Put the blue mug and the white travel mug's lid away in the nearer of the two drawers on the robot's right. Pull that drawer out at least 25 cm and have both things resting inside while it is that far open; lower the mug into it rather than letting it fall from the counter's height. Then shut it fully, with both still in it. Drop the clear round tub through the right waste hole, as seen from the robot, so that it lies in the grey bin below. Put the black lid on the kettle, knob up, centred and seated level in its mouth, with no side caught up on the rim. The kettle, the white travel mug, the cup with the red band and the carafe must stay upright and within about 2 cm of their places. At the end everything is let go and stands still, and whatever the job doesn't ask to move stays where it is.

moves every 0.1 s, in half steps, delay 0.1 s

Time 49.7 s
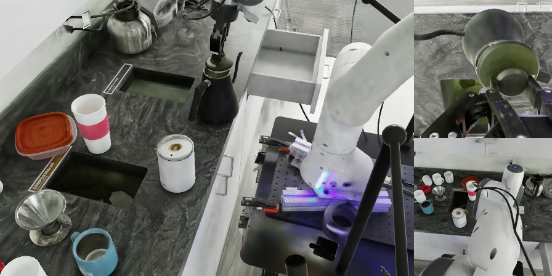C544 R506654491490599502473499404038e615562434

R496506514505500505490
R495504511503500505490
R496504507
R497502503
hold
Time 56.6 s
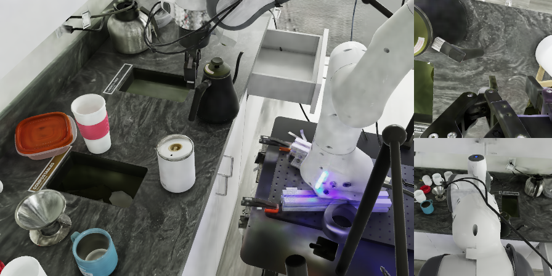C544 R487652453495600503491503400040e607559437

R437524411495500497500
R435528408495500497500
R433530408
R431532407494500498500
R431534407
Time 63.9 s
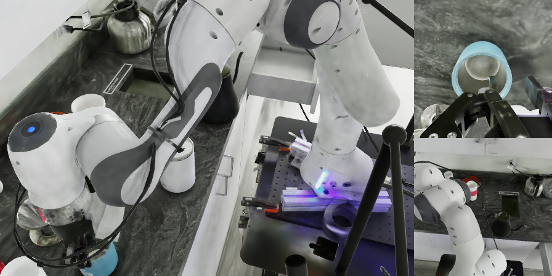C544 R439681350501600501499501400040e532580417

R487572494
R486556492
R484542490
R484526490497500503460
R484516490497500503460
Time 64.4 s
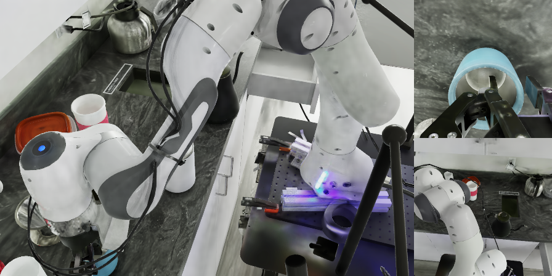C544 R440691351502600501499501400039e530582416

R484512490497502503463
R484512490499502504473
R486512490499502502482
R490512491499500502491
R490514489498500501491
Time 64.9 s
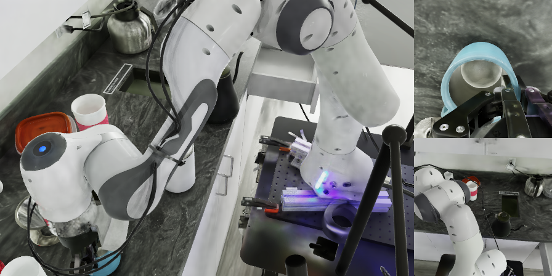C544 R439691351501600501499501400009e530582416

R490514489498500501491
R490514491
R492514492
R492514492
R492514492
R497484497500506500491
R499454502500510500491
R518416525500524500491
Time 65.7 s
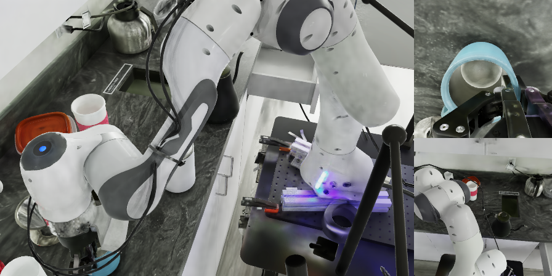C544 R439691351500600500497500400009e530581417

R537380549500534500491
R562356578501536498491
R565380573501526496491
R581382586501526496491
R592392597502526494491
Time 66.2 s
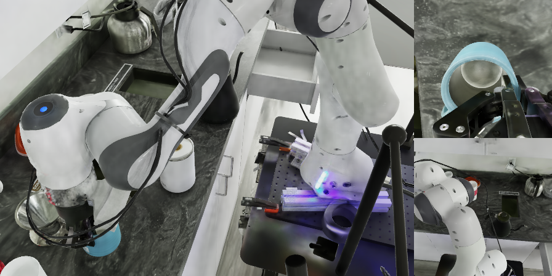C544 R441673359498600500479499402009e540573421

R601390612500528494491
R586412591499520496491
R586414595499518496491
R590416596499518496491
R581430584499514496491
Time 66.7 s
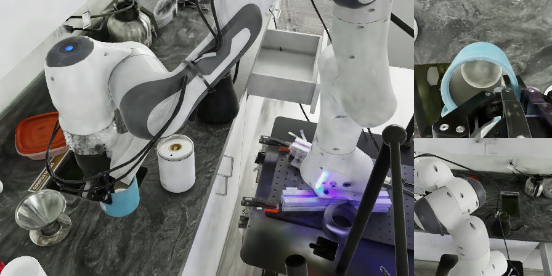C544 R450660373498600500467500405009e553563427

R569442568499510496491
R558456546499506496491
R550470532499504496491
R543476524497502495491
R539476523497502495491
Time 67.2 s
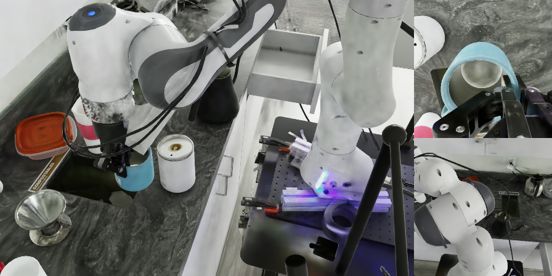C544 R457653383498600501461500408009e564559430

R538474522497502495491
R536472522
R535472517
R532476513
R530478510497500495491
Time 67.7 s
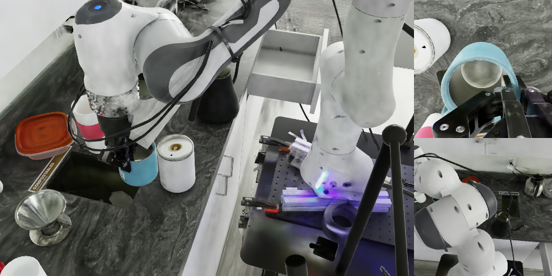C544 R458652385498600501460500409009e567558431

R529480508497498495491
R527482507497498495491
R527482507497498495491
R523482506
R515486506
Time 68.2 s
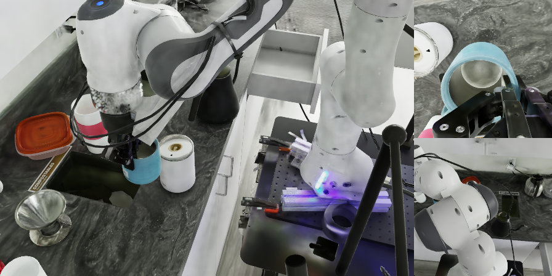C544 R460651386499600500459500409009e568558431

R508492502
hold
R499504498
R497506497
R497504497
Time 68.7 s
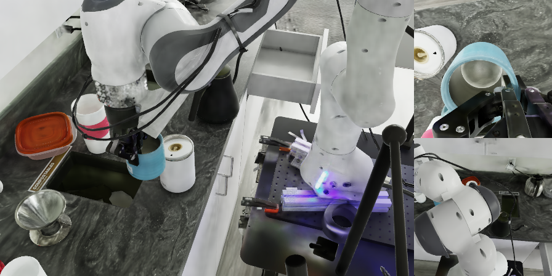C544 R462649387500600500460500408009e571557432

R495504497
R495502497
R494502498
R494502498
R494502498
R495502497
R495502497
R495500497
R492498498
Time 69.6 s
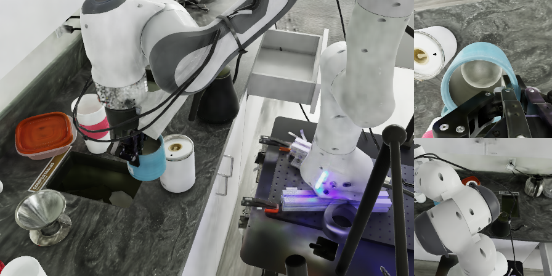C544 R462650387501600500460500408009e571557432

R492498498
R494498498
R496498499
hold
hold
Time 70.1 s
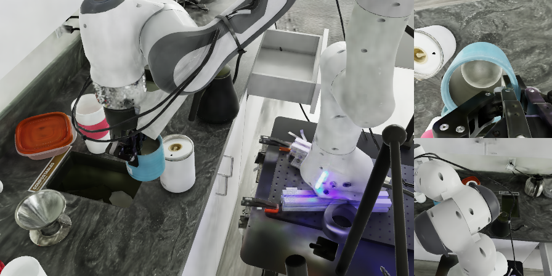C544 R461650387500600500460500408009e571557432

hold
R510488523500504500491
R525474548500508500491
R537462570500510500491
R552452584501512498491
R569450593501512498491
R576452595501510498491
R579458593501510498491
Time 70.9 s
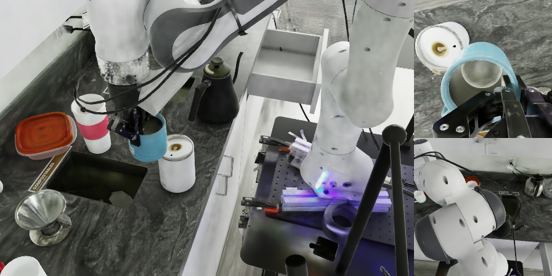C544 R463644398499600500454499411009e577556434

R579462593501508498491
R577466593501508498491
R577470593499508498491
R575474592499508498491
R575476592499508498491
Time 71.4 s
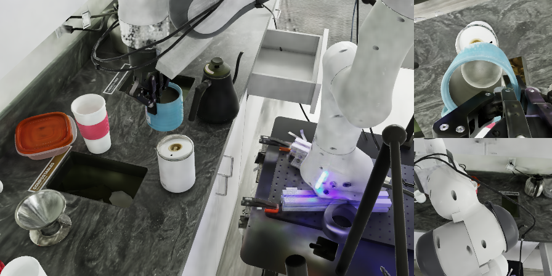C544 R472636416499600501448500414009e590556436

R573480592499508498491
R573482592499508498491
R572482594499508498491
R572484596501508498491
R572486596501506496491
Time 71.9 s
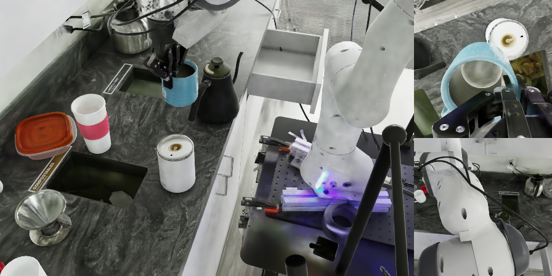C544 R479632432499600499443499418009e600557438

R570488595503506497491
R569492597503506497491
R568496597502506499491
R568498597
R570502595503504497491
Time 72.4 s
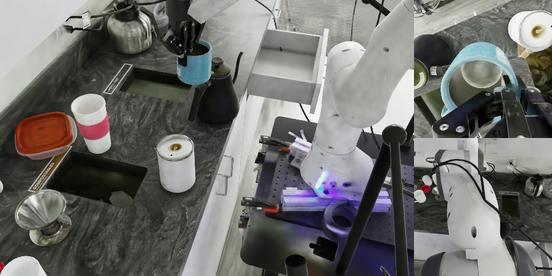C544 R486629448499600499439499421009e606558438

R570502595501504496491
R569504593501506496491
R567506592
R567508590501504496491
R565510590501504496491
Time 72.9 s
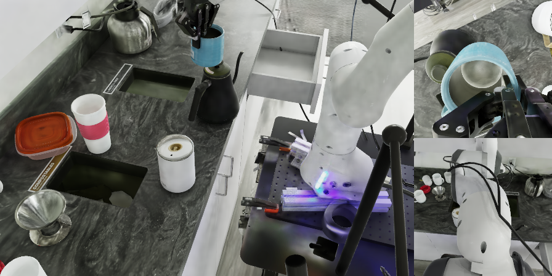C544 R494628467499600499435499424009e611560438

R566512588501504496491
R566514588501504496491
R566516586
R564520585501504498491
R565522583
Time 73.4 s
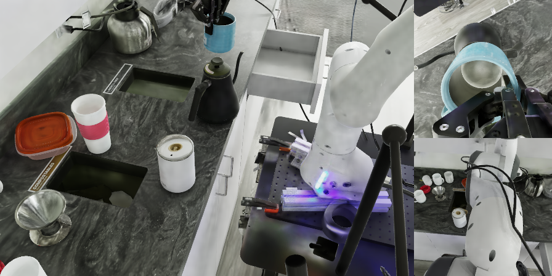C544 R502629483499600500432499427009e613561437

R561524582501504498491
R559526584
R555528583502502499491
R550530584502502501491
R548534585
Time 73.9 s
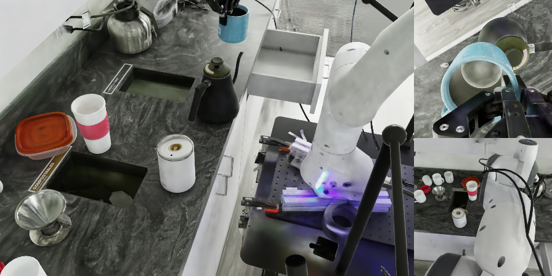C544 R512632501500600499429499430009e614561438

R547538587502502499491
R545540586501502498491
R545542586
R545542586501502498491
R545540588
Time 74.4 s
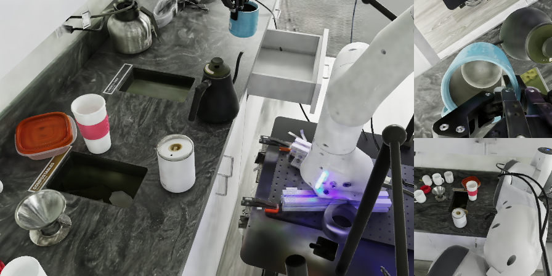C544 R520637515499600499427499432009e613560439

R545540588503502497491
R543540588
R543540588501502496491
R543542588
R545544588501502496491
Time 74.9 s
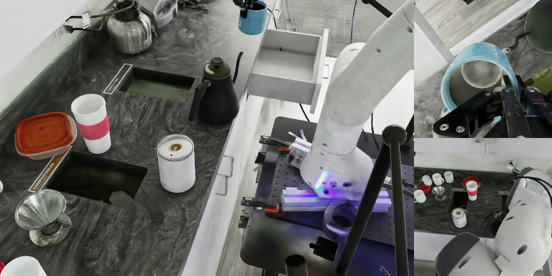C544 R528643530498600499425498434009e608559442

R545546586
R546548585501502496491
R544550582
R543550582499502496491
R541552579
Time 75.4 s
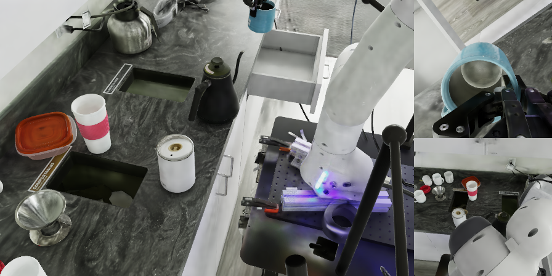C544 R537650545499600500423500436009e601558447

R541554579499502498491
R541554579
R541556579499502498491
R544558578
R544560578499502498491
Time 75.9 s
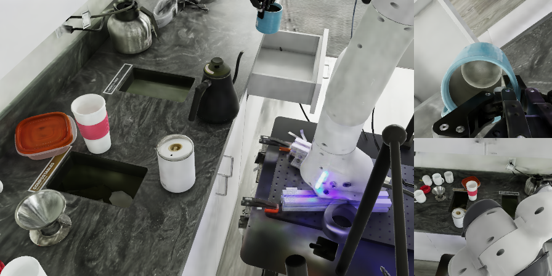C544 R545659559499600500422499438009e591557453

R545562578
R547562579501502496491
R549564579502502494491
R550566577502502494491
R550566575500502494491
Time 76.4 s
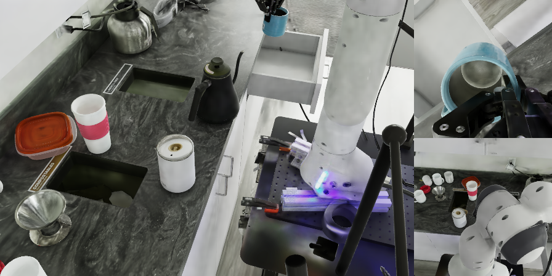C544 R553669572498600500420498440009e575560462

R550568575
R548568575499502496491
R547570572
R547570572
R546572570501502496491
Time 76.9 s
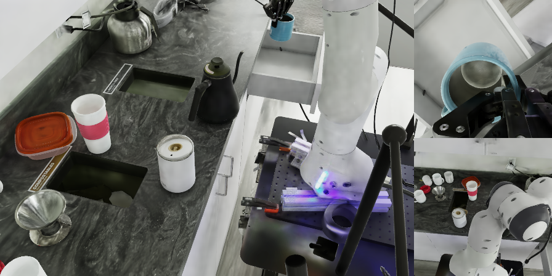C544 R562681583499600499419499441009e563567474

R546572568
R544572568
R543572565
R543572565502502501491
R541572565
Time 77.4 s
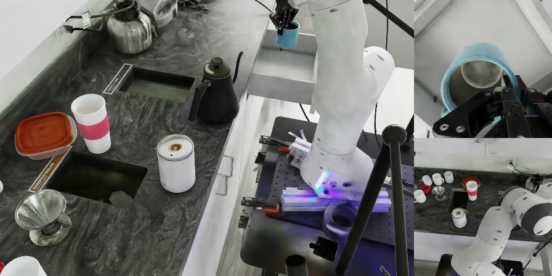C544 R570695593500600499418499443009e558578487

R540576560
R537578557
R533580556
R528584551
R523582547
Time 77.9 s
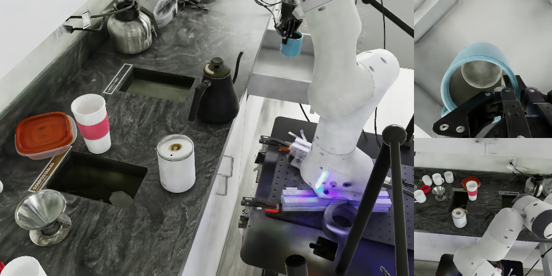C544 R578710601500600498418499443009e558589499

R518576542
R513560537
R509548529
R505536526
R503528521
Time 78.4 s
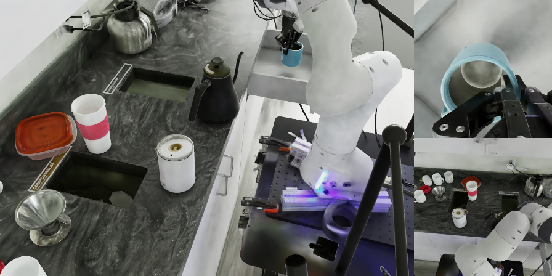C544 R581725605500600498418499443009e559599506

R501516519
R502512517
R500508515
R501508513
R501510513
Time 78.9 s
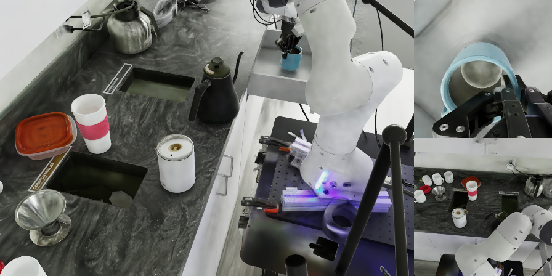C544 R581730606500600498418499443009e559603508

R501512511
R501506513
R503502513
R503498513
R501498511
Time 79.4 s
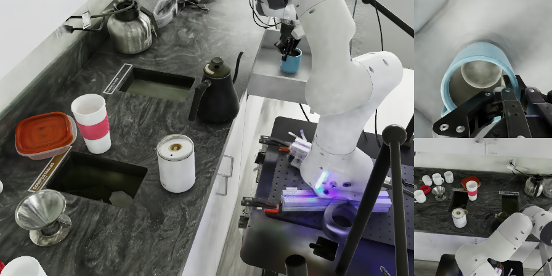C544 R581733607500600498418499443009e559604509

R501498511
R502498509
R502498509
R502498509
R502498509
R502498507
R501498504
R501496504
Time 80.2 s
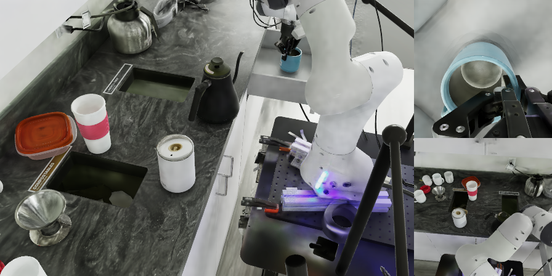C544 R581733607500600499418499443009e559605509

hold
hold
hold
hold
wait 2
R501500498500502500525
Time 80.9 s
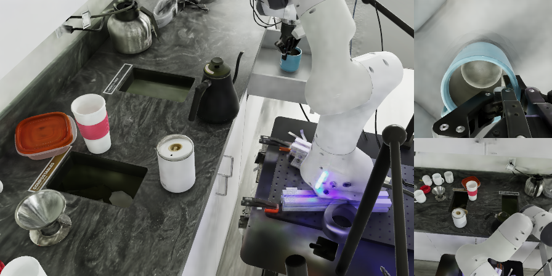C544 R581732608500600500418500443009e560605509

R501500498500502500525
R501500498500502500524
R501500496500502500515
R499500496500502500506
hold
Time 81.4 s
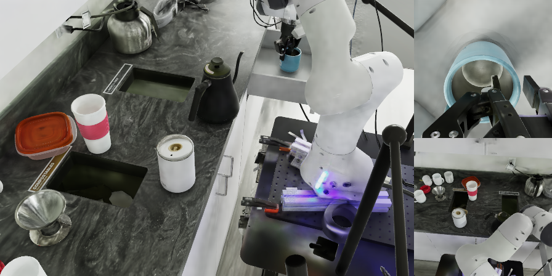C544 R581732608500600500418500443034e560604509

R499500496
R499500496
R501500496
R501500496
R501500496
R501500496
R499464496
R499428496
R486402465496488499500
R473388431490476499500
R462400401487472501500
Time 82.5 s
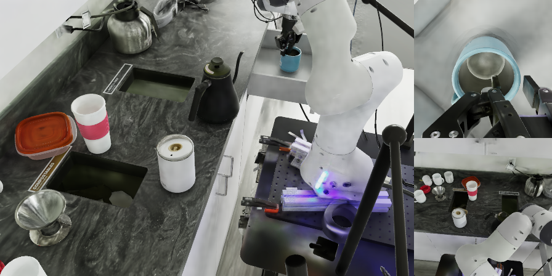C544 R581726609500600502418501443034e560601507

R460416386487472503500
R463432381487474503508
R468442378487476503508
R472444381489476501507
R473444383489478501500
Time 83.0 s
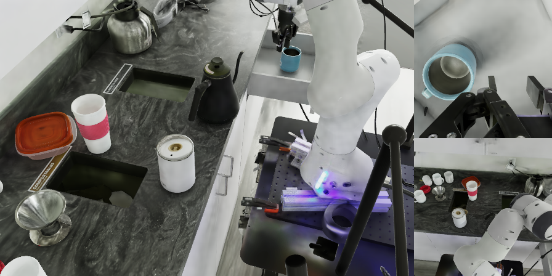C544 R574713594499600497426498433042e559585496

R474444388491478502500
R473444390493478502500
R475446392496478501500
R475446392496478501500
R474448394496480501500
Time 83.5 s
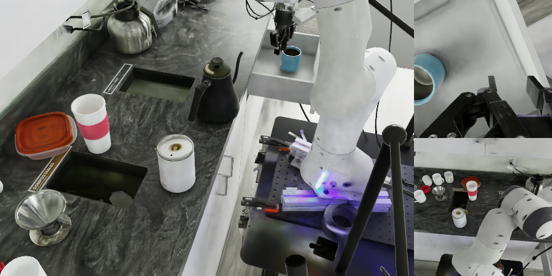C544 R567704575500600492435494425042e562572482

R474448394498480501500
R474448396498482501500
R474448396498484501500
R473448398499484504500
R473448398499484504500
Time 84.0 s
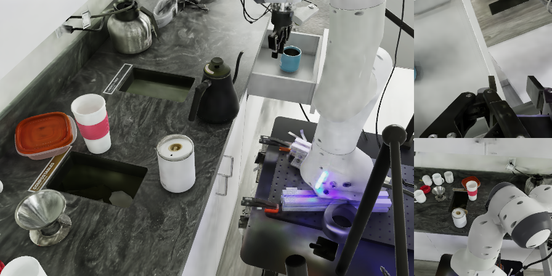C544 R562698560501599489443492418042e569564470

R473450398499484504500
R473450398499484504500
R471450397497484503500
R472450395497484503500
R472450395495484503500
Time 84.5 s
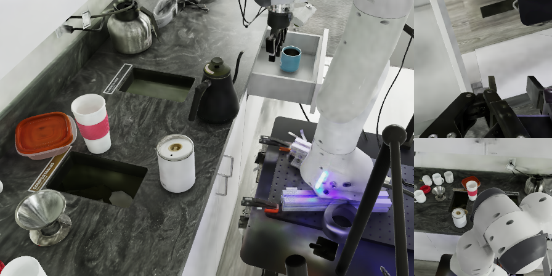C544 R557691544501599489451491413042e583558457

R472450395495484503500
R474450396496484501500
R476452396496484501500
R477452399498482501500
R479454399498482499500
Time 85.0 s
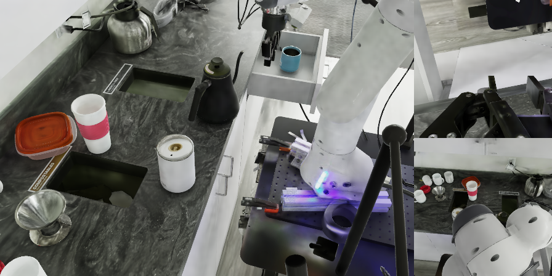C544 R550684527500599487460488409042e597557445

R479454401498482499500
R479456401498484499500
R478456403498484499500
R480458404498482499500
R478460405499482498500
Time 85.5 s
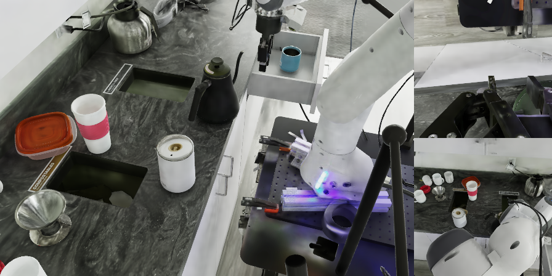C544 R542677509499599486471486405042e609560433

R478460405499482498500
R476462405498482499500
R471462405498484499500
R469464405498484501500
R467464404496484501500
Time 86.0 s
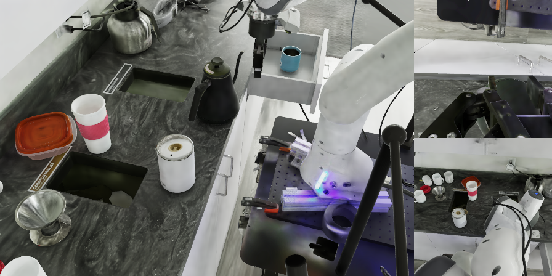C544 R536672494501599486482486403042e618564427

R467466404496482501500
R465466406496482499500
R465468406498482499500
R462468407498484499500
R462470409498484499500
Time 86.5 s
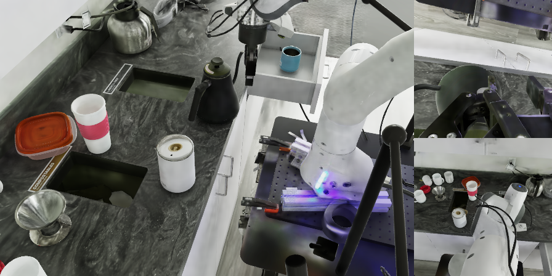C544 R528667478500599486493486401042e625567426

R464472410496482499500
R461474411496482499500
R459474413496482499500
R457474414497482497500
R452472417499482498500
